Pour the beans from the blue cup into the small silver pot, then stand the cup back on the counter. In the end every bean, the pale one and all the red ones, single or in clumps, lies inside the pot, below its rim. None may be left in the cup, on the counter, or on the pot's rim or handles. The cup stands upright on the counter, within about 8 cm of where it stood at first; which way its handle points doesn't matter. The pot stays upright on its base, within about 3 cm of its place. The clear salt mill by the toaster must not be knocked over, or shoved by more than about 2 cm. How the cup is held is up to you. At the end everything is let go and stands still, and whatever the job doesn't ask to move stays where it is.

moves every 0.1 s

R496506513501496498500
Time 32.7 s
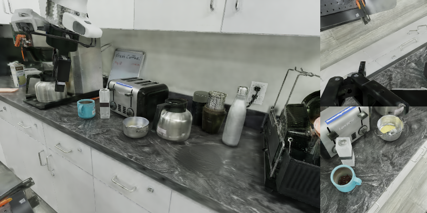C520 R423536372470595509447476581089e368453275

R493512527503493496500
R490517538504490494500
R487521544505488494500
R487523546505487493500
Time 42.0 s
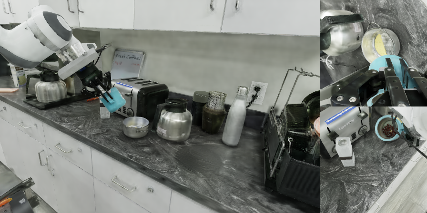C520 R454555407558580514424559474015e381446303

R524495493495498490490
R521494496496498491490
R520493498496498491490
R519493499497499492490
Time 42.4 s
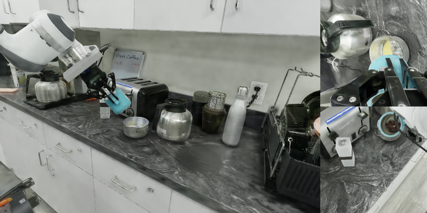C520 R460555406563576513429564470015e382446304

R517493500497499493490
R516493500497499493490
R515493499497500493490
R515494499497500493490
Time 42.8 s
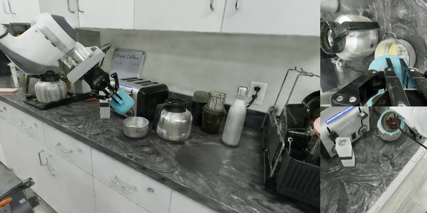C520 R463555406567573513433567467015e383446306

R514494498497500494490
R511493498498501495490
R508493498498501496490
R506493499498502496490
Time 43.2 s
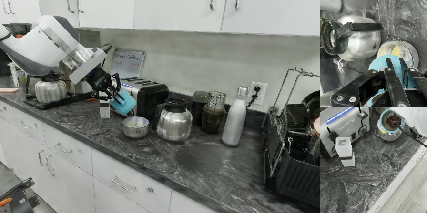C520 R465555406568572513435568466015e384446306

R505493499499502497490
R506493498499502497490
R505494498499501497490
R504495498
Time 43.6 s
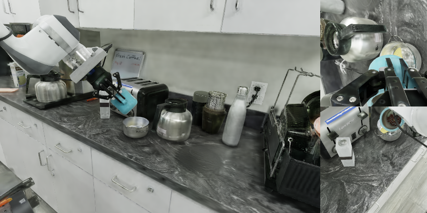C520 R466554406570571512436569466015e384446307

R502497498
R500498499
hold
hold
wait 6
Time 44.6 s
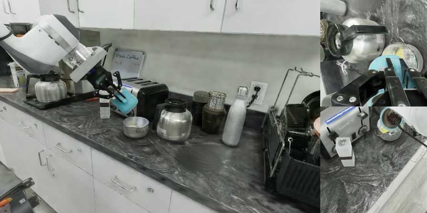C520 R466553406571570511437569466015e383446307

hold
hold
hold
R499501499
R499501499
R499501499
R499501499
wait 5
R514500501497498494490
R527500502494495487490
R535502506492494481490
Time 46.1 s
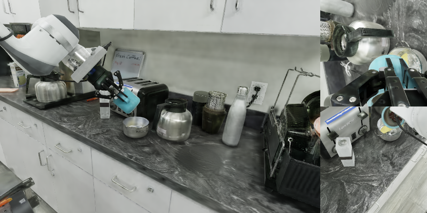C520 R470552404576564512444574461015e384447307

R536507512491494479490
R531512520492494480490
R526515526492493480490
R521517527492493481490
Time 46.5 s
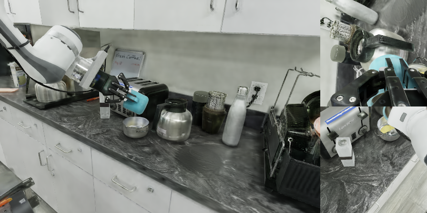C520 R478552406589544513467581451015e390447314

R518518526492494482490
R514519522492495483490
R510520519492495484490
R506520515492495484490
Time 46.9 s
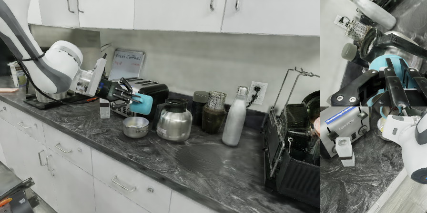C520 R482554410595527516487581443015e398450322

R504519511493495484490
R503517507493496485490
R501515503493496486490
R500513500492496486490
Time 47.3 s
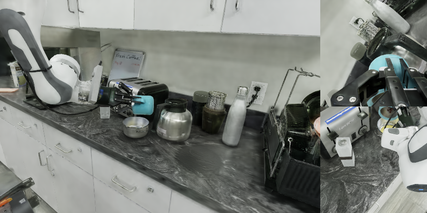C520 R483556412597511519503578438015e404453328

R500512497492496486490
R500512495492497486490
R500512494492497486490
R500512495492497486490
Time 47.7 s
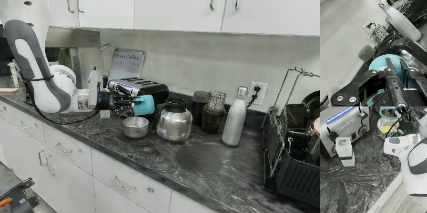C520 R483555412597497524518573434015e407455333

R499513495491497485490
R498513496491497485490
R497513496490497485490
R496513497489498485490
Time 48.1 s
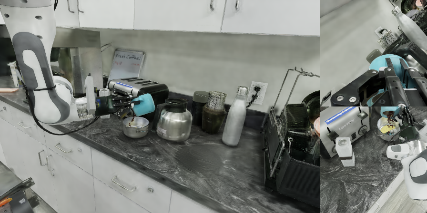C520 R482554412595485528531567432015e410459337

R496512498489498485490
R496512499488498485490
R495513499488499484490
R496514498488499484490
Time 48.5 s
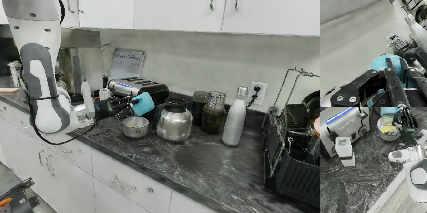C520 R479554412589470534545556430015e413463343

R495515498487499484490
R496516499487499484490
R496515498487499484490
R498515497489500488490
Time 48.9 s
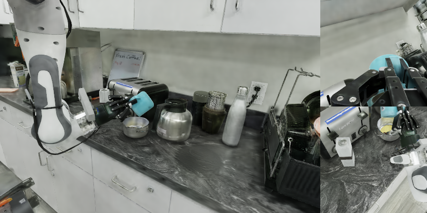C520 R477554413583460539555543429015e415468349

R500515497492502492490
R502513496493503496490
R503512497494503497490
R504511498494503498490
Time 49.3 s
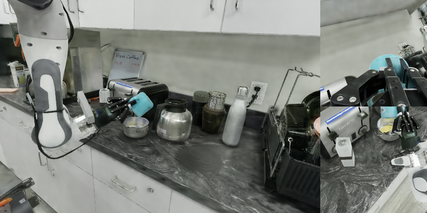C520 R477555413581458541557540428015e416470351

R504511497494503498490
R504510498496502498490
R503508499497502499490
R502505500
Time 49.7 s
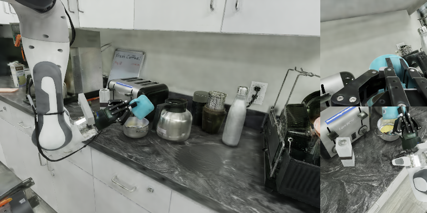C520 R477557412581458541556536425015e416471352

R501502501
hold
hold
hold
